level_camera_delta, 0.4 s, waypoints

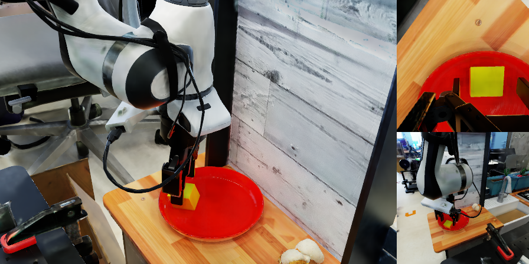R -27 584 668, -2 100 2, 23 -1 97, 71. Camera 619, 0 57 82, 100 0 0

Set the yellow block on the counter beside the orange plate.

R502510501498500499499
